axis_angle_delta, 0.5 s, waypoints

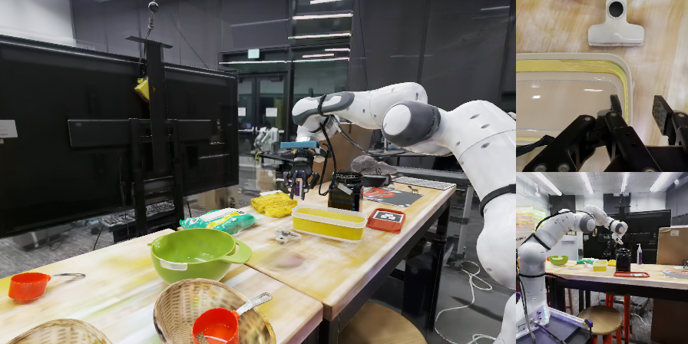R 641 -75 100, -29 49 -82, 91 41 -8, 37. Camera -24 605 361, 78 -59 -18, -60 -80 1

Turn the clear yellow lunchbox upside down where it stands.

position: 0.0 0.0 -2.0; rotation: -0.93 -0.36 -0.10 0.4
